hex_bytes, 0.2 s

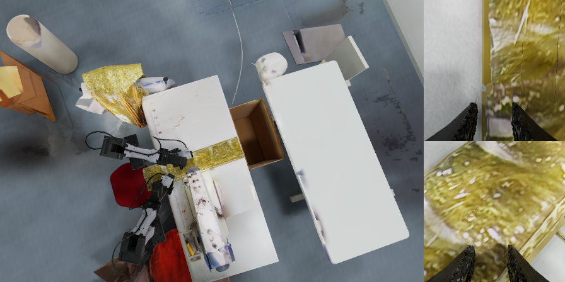R -250 1418 -71, 30 76 58, 89 0 -46, 31. L -179 1409 59, 32 94 10, 33 -1 -95, 32. Camera 1436, 0 99 11, 100 0 0

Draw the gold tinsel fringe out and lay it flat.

800800800800800800AD77F47FD801804813804BDF
